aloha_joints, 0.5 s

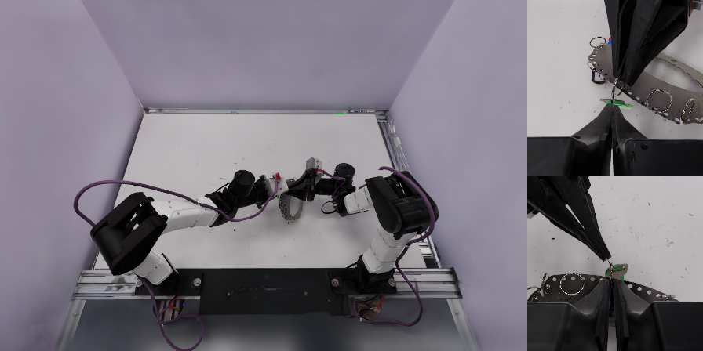R joints 13 104 29 65 -70 -4, 286 -76 99, 12 99 -6, 99 -12 -9, 2. L joints -48 92 41 27 12 22, 279 -33 107, 45 -80 -41, -89 -36 -27, 2. Camera -110 11 854, 52 -1 -86, -1 -100 0
[-0.829, 1.605, 0.718, 0.470, 0.208, 0.387, 0.02, 0.221, 1.820, 0.502, 1.137, -1.221, -0.075, 0.02]

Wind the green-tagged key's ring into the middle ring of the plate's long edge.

[-0.888, 1.612, 0.703, 0.516, 0.026, 0.284, 0.00, 0.212, 1.823, 0.503, 1.161, -1.194, -0.084, 0.00]
